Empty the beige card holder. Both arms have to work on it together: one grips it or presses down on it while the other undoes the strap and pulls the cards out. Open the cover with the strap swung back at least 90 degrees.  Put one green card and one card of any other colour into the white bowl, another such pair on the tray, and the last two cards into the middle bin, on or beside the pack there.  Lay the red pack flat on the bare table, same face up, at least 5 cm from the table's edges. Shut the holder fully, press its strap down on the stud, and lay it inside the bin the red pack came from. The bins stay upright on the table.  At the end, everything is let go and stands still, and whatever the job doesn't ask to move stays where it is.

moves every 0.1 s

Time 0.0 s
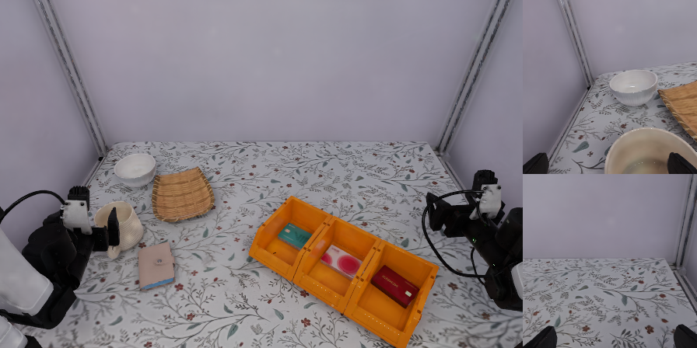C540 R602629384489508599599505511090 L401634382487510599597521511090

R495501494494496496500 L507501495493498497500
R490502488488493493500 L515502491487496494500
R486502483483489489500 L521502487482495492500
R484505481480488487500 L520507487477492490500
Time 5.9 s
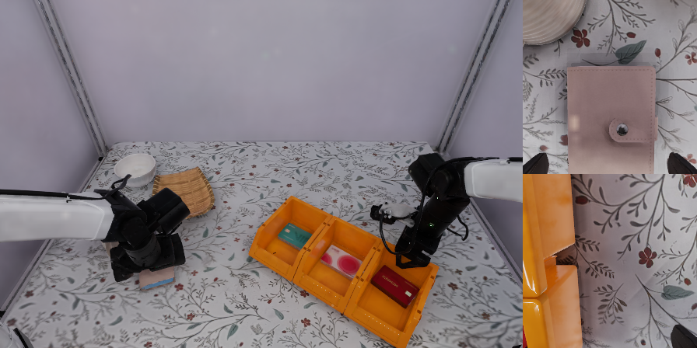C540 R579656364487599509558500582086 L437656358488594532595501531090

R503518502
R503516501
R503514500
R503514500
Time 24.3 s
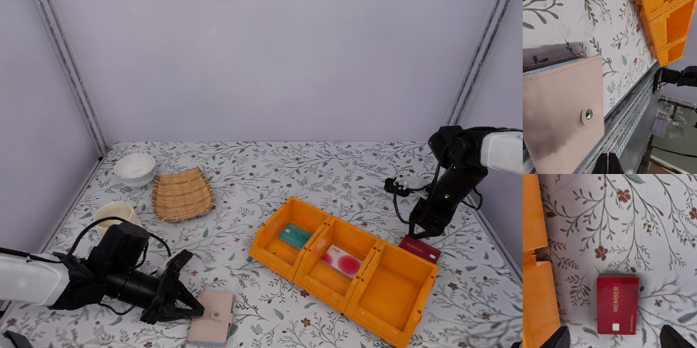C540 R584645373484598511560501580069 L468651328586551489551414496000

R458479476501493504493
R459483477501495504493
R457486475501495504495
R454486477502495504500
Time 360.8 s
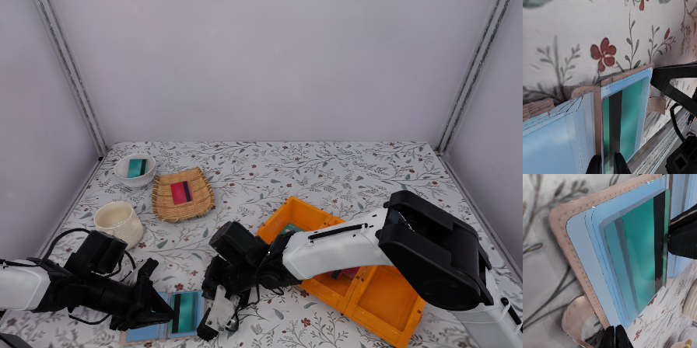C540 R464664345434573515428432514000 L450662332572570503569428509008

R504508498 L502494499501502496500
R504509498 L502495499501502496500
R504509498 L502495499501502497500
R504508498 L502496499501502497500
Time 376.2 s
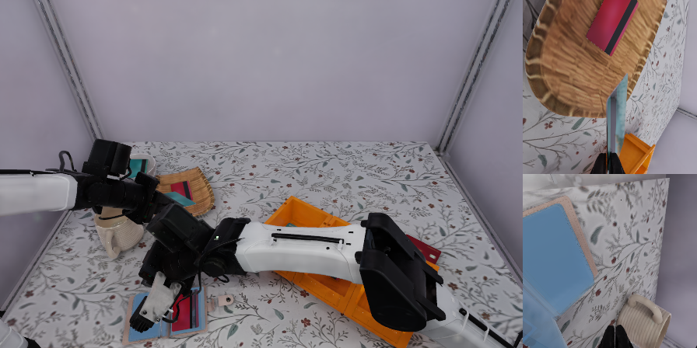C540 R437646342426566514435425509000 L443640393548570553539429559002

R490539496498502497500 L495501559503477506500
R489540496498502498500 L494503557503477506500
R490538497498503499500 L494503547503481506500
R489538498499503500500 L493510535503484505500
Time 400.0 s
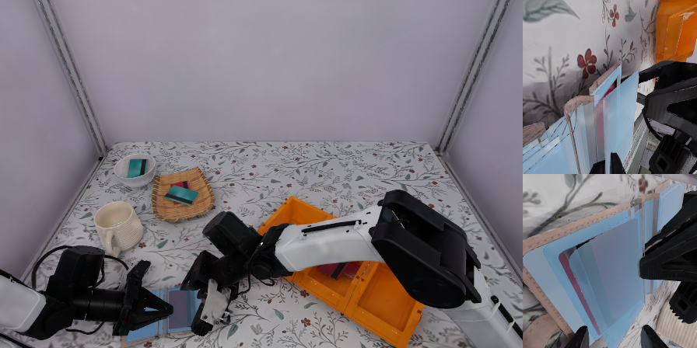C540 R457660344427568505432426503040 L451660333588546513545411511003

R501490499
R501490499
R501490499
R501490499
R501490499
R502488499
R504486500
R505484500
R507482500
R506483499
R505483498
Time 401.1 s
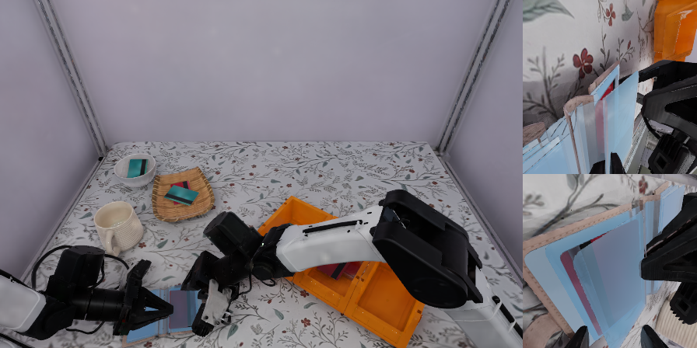C540 R458659344426567505433426503040 L451659333588545512544411510003

R504483498
R504483498
R504483498
R503483499
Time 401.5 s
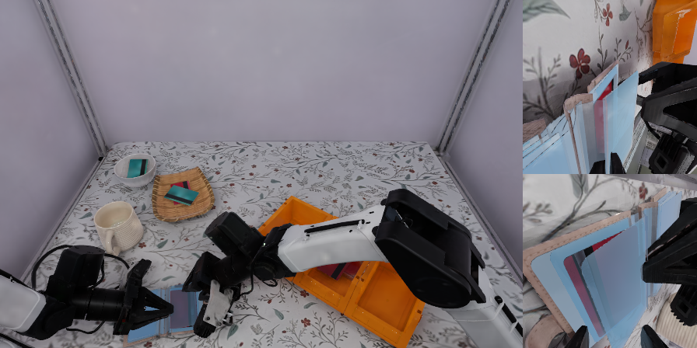C540 R458659343426567503433426503040 L451659333589545512544411510003

R501484501
R501490503 L499502500
R502498503 L499502500
R502504503 L499502500
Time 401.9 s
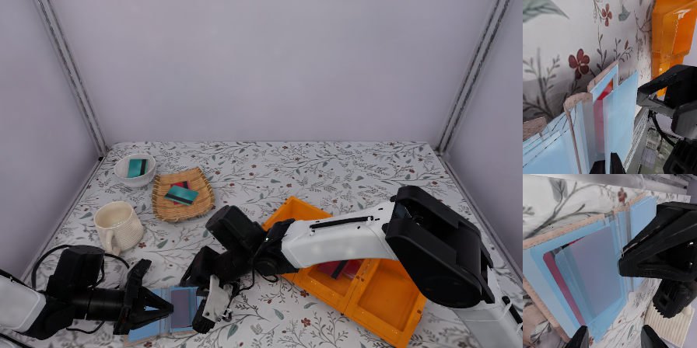C540 R458654343424565503435424501040 L451659333589545512544411510003

R502505503 L499502500
R501505502 L499502500
R501504501 L499502500
R500504500 L499502500
R500503500 L499502500
R500503500 L499502500
R500504500 L499502500
R500503500 L499502500
R500503500 L499502500
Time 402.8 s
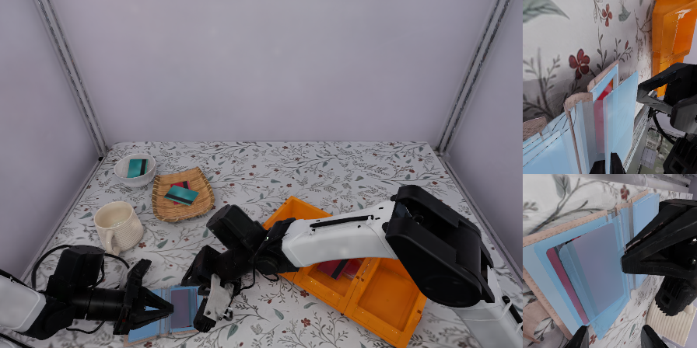C540 R459654343425566503434425502040 L451659333588545512544411510003

R500503500 L499502500
R500503500
R500503500
R500503500
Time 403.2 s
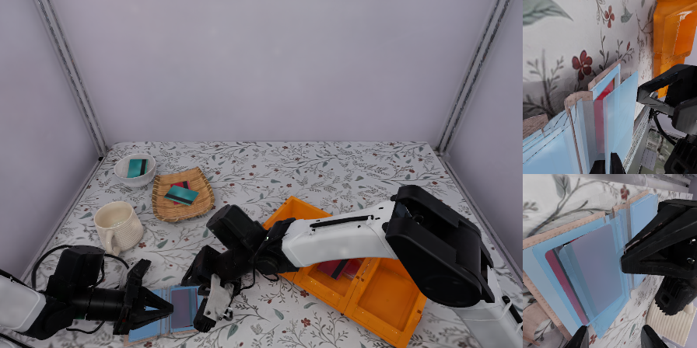C540 R459654343425566503434425502040 L451659333588545513544411510003

R500503500
R500503500
R500503500
R500503500
R500504500
R500506500
R499508500
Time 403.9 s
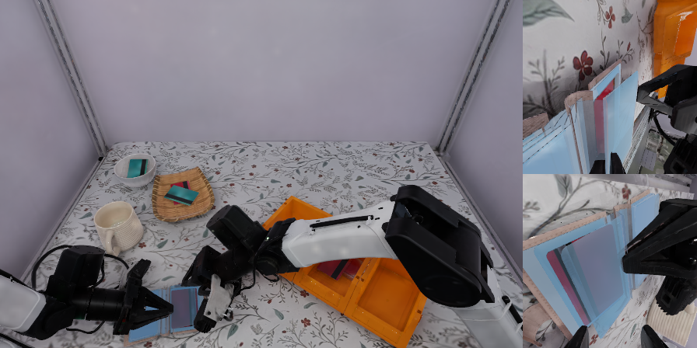C540 R459655343425566503434425502040 L451659333588546513544411510003

R499509500
R498506500
R498503500
R497499501
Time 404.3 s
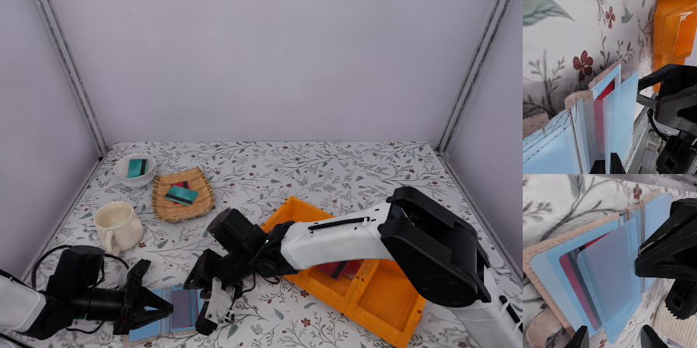C540 R459657343426567503433426503040 L451659333588546513544411510003

R497498501
R497498500
R497498501
R497499501
R498500500
hold
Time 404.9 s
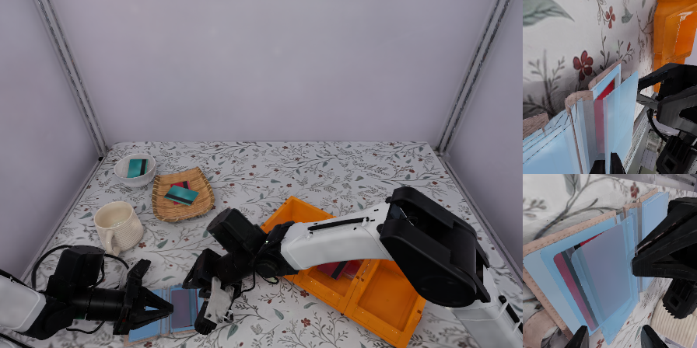C540 R459657344425566504434425502040 L451659333588546513544411510003

hold
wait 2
R498500499
R496499499
R494499499
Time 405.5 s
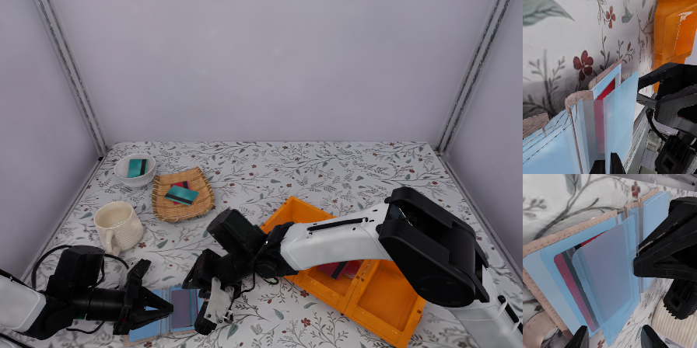C540 R459658344425566504434425502040 L451659333588546513545411510003

R493498500
R491495500
R489492500
R488492498
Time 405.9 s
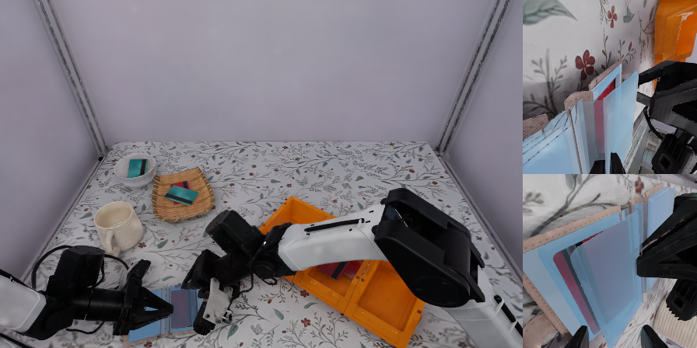C540 R458658344425566504434425502040 L451659333588546513545411511003

R488493497
R491494497
R494494497
R497495498
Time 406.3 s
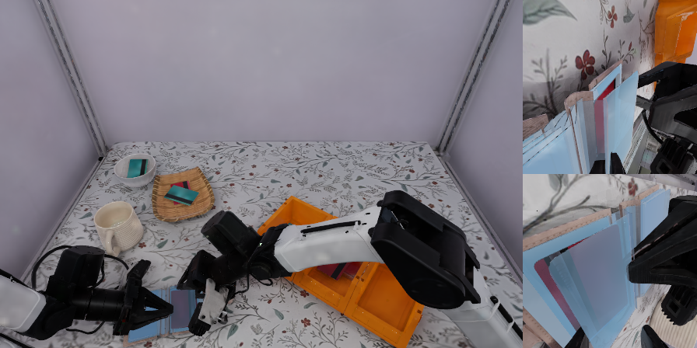C540 R456658344425565504435424501040 L451659333588546513545411511003

R497495498
R497495498
R497495498
R498495498
R499497499
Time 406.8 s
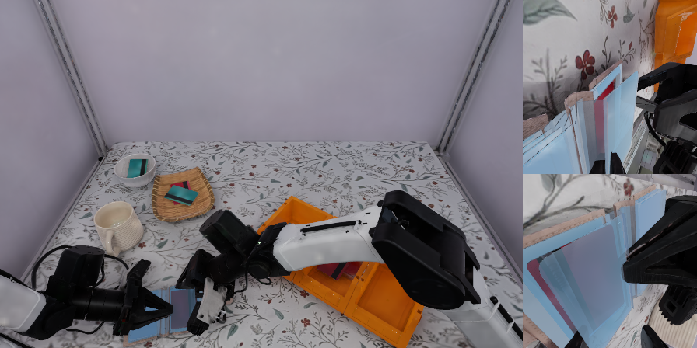C540 R455657344425566504434425501040 L451659333588546513545411511003

R499498499
R499498499
hold
hold
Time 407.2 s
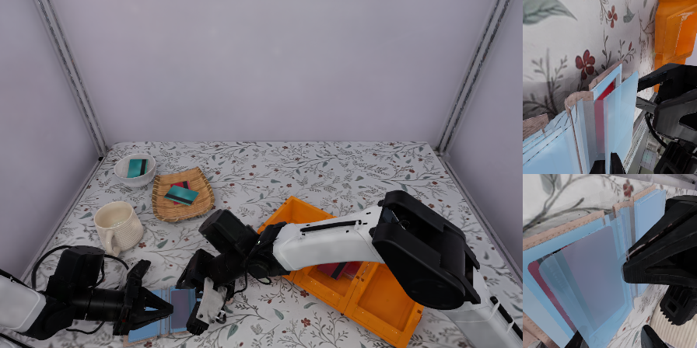C540 R455657344425566504434425503040 L451659333588546513545411511003

R499498500
R499498500
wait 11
L501500501500499503514
L502501501499499506508
L502501502499498509508
L500503505498497512500
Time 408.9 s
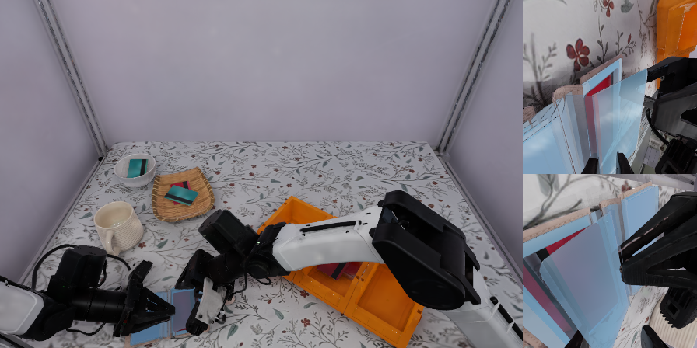C540 R455657343425566504434425502040 L452659332587548511547412509013

L498504508497496514500
L497505508496496515500
L493503506497496513500
L490501504498496511500
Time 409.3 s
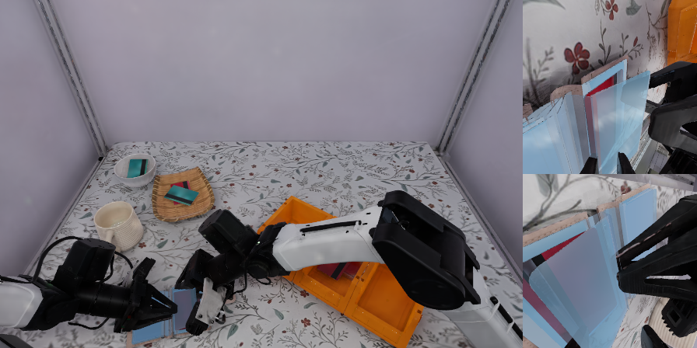C540 R455657343425566504434425502040 L452659332582556510555417512013

L486498503499497509500
L485495502499498507500
L479494501499498506500
L474494498499498505500
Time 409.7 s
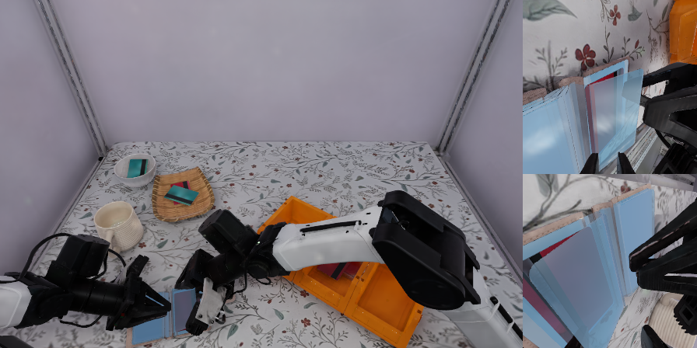C540 R455657343425566504434425502040 L448657333579559513558420513013

L468495490499499504495
L468495485498501504495
L471496482497503503500
L481498483496504502500
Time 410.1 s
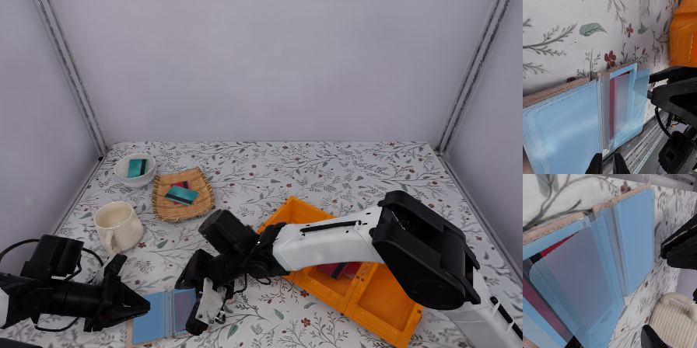C540 R455657343425566504434425502040 L439655332577561517560421513007

L486497483496505501495
L488497484497505501495
L487494488498504501500
L488493490499503500500
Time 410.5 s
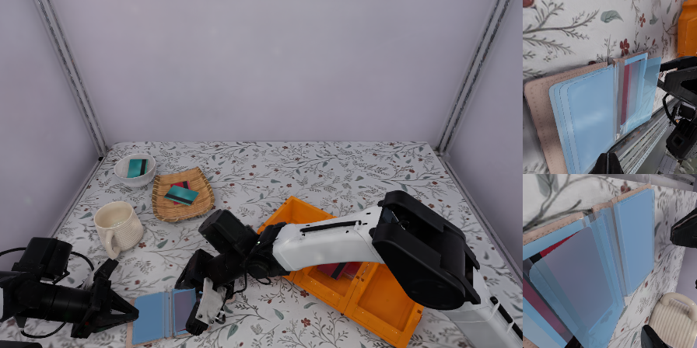C540 R455657343425566504434425502040 L435655329577563514561422513000

L490494490499503500500
L492494490498503499500
L492494491498503499500
L492493492
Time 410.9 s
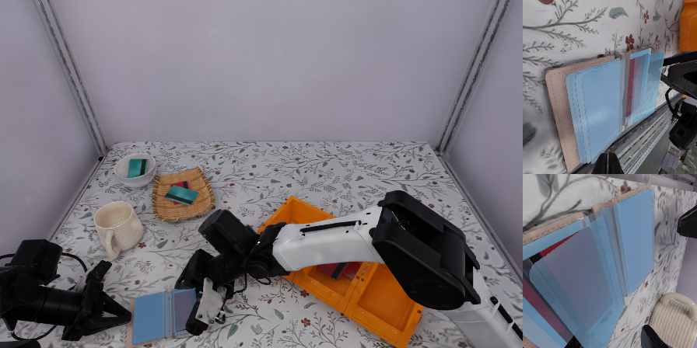C540 R455657343425566504434425502040 L432655328576563514562422512000

L495493493
L498494493
L500494494
L500494497
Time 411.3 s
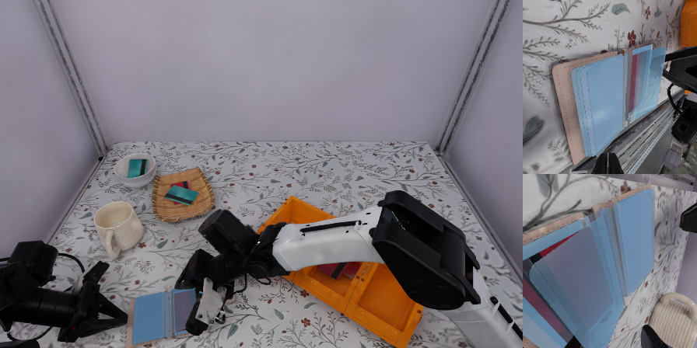C540 R455657343425566504434425502040 L431655327576563513562423511000

L500494498
L500494499
L500494499
L500496498
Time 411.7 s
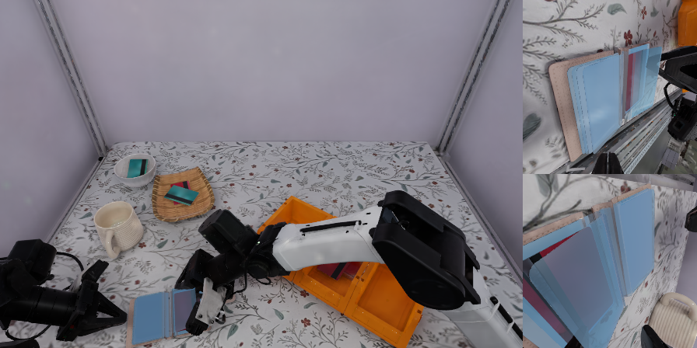C540 R455657343425566504434425502040 L431653327577563512562422511000

L501498498
hold
hold
hold
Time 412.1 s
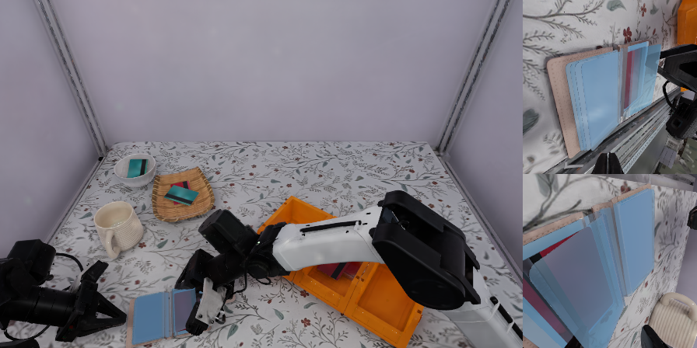C540 R455657343425566504434425502040 L431653326577562512561422512000

hold
L499509499
L498518498
L497525498
L496529497
L496525500503500501500
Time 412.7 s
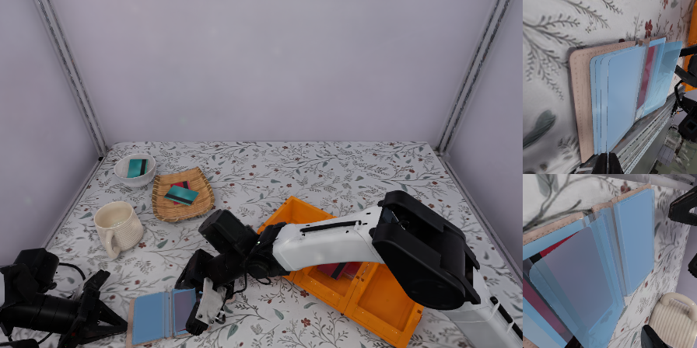C540 R455657343425566504434425502040 L430659324578562509560422517000

L496521502505500502500
R499498499 L495518502506500503500
R498495499 L494517502505500503500
R497492499 L494513501504500503500
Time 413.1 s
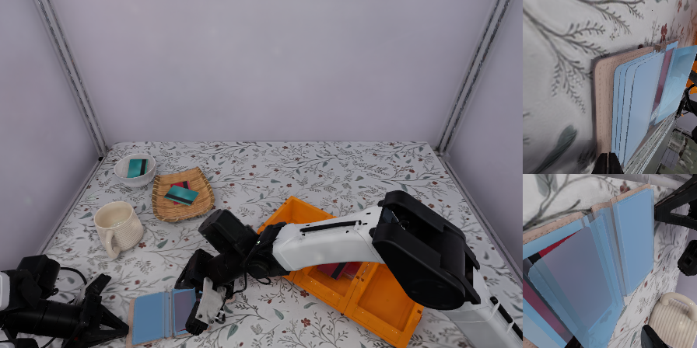C540 R455657343425566504434425502040 L430663325578562511560422515000

R496490499 L496510500503501503500
R493490498500500498500 L497508499502501503500
R491492496500500497500 L498507498502501503500
R488494495500500496500 L498507497502501503500
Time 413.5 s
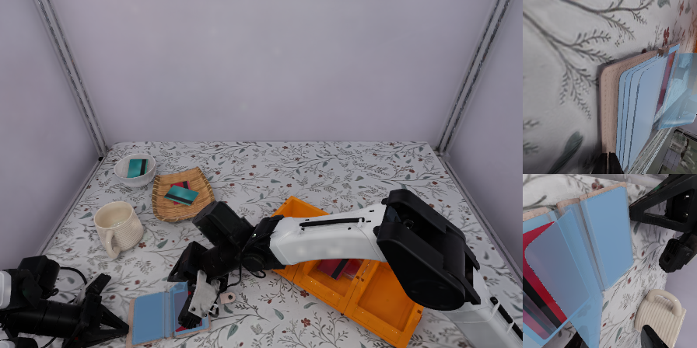C540 R451650344423563504437423501040 L429663326578562511561422514000

R487502493499500494500 L498507497501501503500
R488513493498501492500 L498506497
R488519494498502490500 L498505498
R488522494498502491500 L498505497
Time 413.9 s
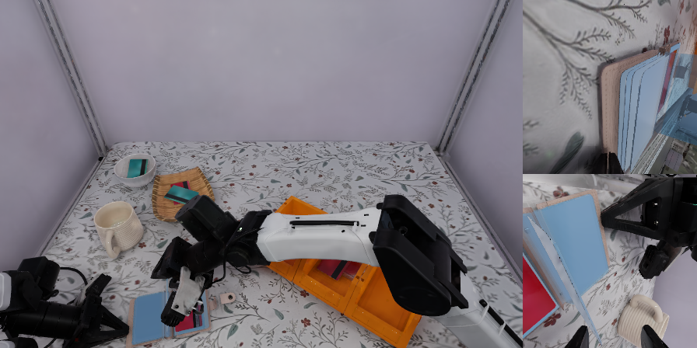C540 R444646343423563504436423499040 L429664325578562511561422513000

R487520494498503492500 L498505497
R487520494497503493500 L498505497
R486520494497503493500 L498504497
R485521495497503493500 L498504497
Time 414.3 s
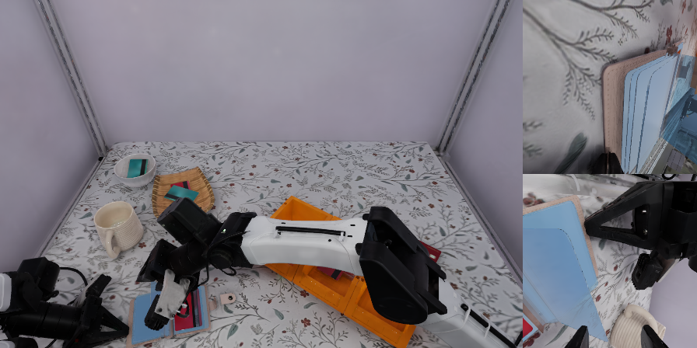C540 R438646341423564503436423498040 L429664325577563512561422512000

R486524495497503493500 L498503498
R488527494497504494500 L499503498
R491530494497504494500 L499503498
R495528496498504494500 L499502499
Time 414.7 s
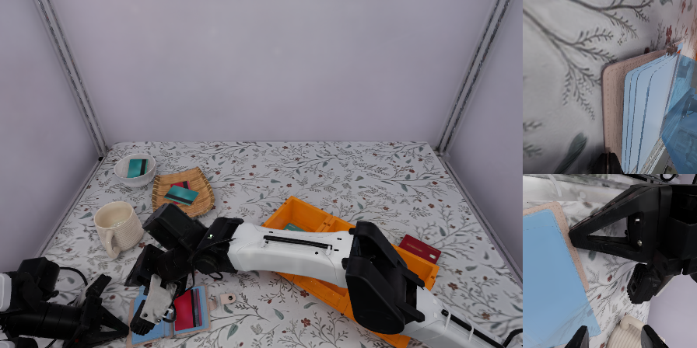C540 R432648340423564503436423499040 L429664325577563512562422512000

R496526498498503495500 L499502499
R498524499498503496500 L499502498
R499523500498503497500 L499502499
R500523499498503497500 L499501499
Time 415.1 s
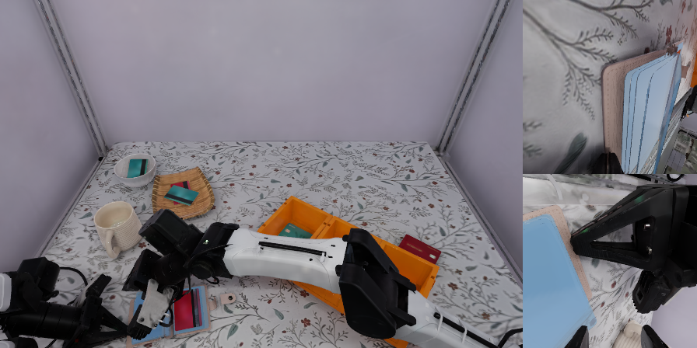C540 R431651339424565503435424499040 L429664325577563512562422512000

R499523499499503498500 L499502499
R499524499499503498500 L499501499
R499526499499503498500 L499502499
R501527499499503497500
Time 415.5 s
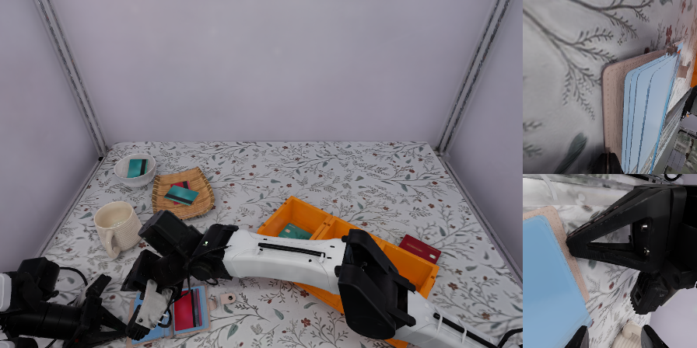C540 R430651339423564503436423499040 L429664325577563512562422512000

R502527499499503496500 L499502499
R502526500499503496500
R502524500498503496500
R502523500498502496500
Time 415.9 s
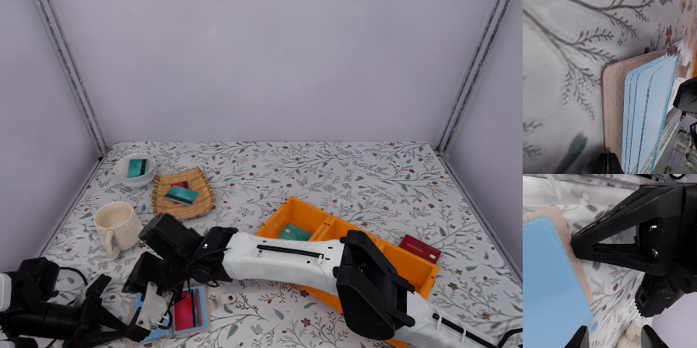C540 R430653339423564504436423500040 L429664325577563512562422512000

R502520499499502497500
R502514499
R503511499
R503509499499500497500
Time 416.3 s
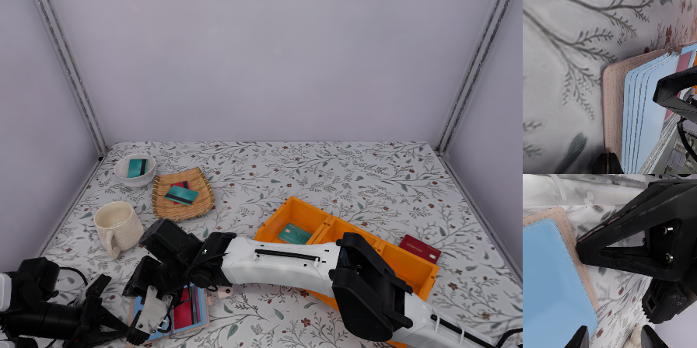C540 R429656339423564504436423501040 L429664325577563512561422512000

R504508499499500497500
R505508499499500497500
R505508498499500497500
R505508499499500497500
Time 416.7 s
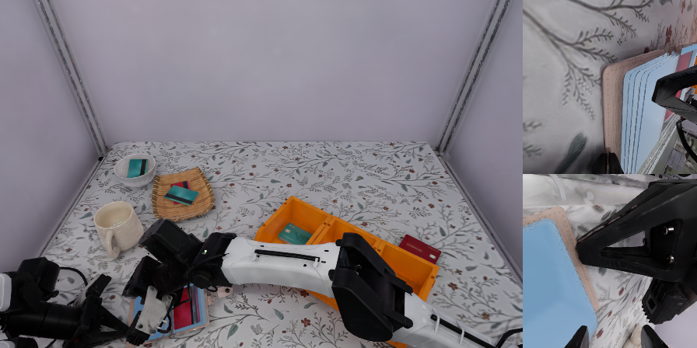C540 R429656339423564505436423501040 L429664325577563512561422512000

R505507499499500497500
R505507499499500497500
R505506499499500497500
R504500498499500497500
R504494497499500497500
R504487497499500497500
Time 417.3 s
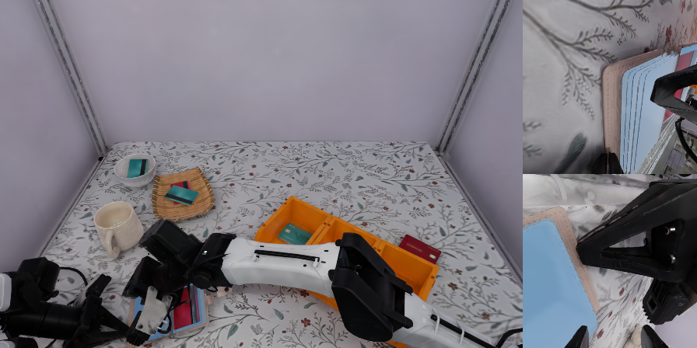C540 R429656339423564504436423501040 L429664325577563512561422512000

R503481496499500497500
R516480500499503495495
R527479504499507495495 L499501499
R538480508500508495494 L499494499
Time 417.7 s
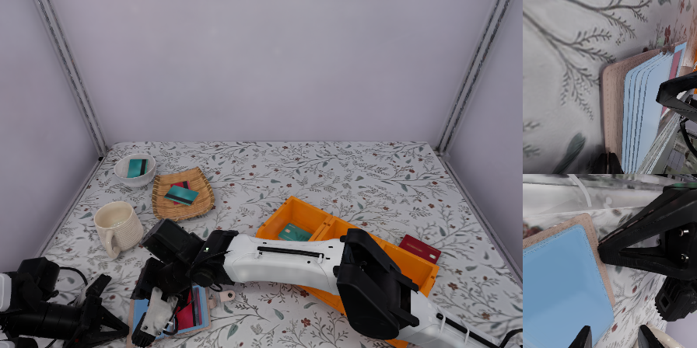C540 R435657338429571504430429504035 L429664325577562512561422512000

R544477512501509496494 L500488499
R536475515502508500494 L500484498
R534473520503506504494 L503477499498499501500
R529462526504504510494 L505471502497499499500
